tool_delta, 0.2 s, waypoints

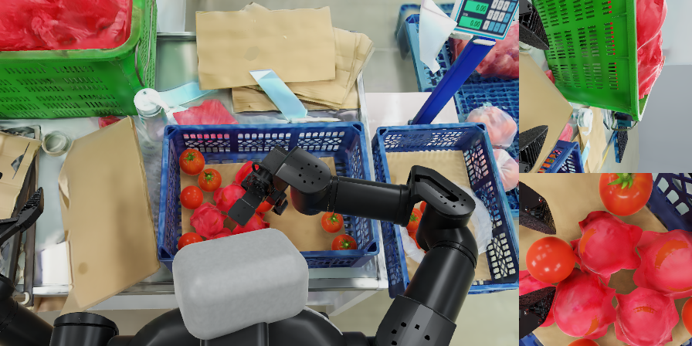R 13 1121 388, -9 99 7, -79 -11 60, 68. L -487 888 356, 33 26 91, 94 -1 -34, 92. Camera 1397, 1 92 38, 100 -1 0

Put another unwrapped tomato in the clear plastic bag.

R500500503500501500494
